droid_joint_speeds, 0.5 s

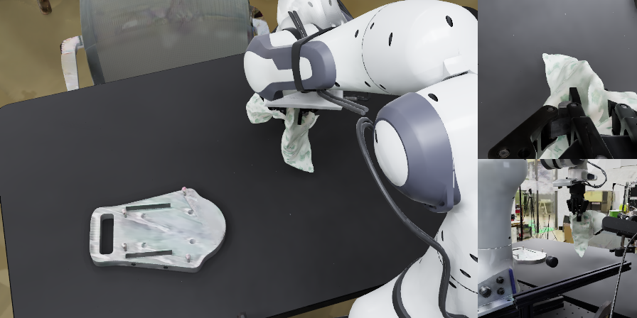R joints -1 1 8 -135 0 136 23, 499 64 231, 1 0 -100, 28 96 0, 27. Camera -267 341 1251, 56 -13 -82, -21 -98 0

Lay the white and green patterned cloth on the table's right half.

[-0.03, 0.00, 0.03, 0.00, 0.00, 0.00, 0.00, 1.00]
